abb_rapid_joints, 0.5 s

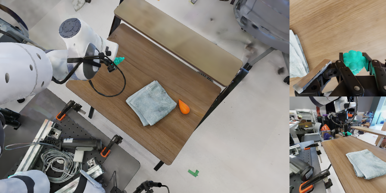R joints 2 24 8 -126 -31 160 59, 597 106 108, 23 -7 -97, 38 92 2, 42. Camera 381 -259 948, 22 18 -96, 64 -77 0
MoveAbsJ [1.7,24.4,7.5,-125.5,-31.2,160.3,58.6], vmax, fine, tool0;
g_MoveTo 41.8;

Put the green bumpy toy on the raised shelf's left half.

MoveAbsJ [-3.5,30.1,13.2,-110.5,-25.7,151.7,41.0], vmax, fine, tool0;
g_MoveTo 1.9;
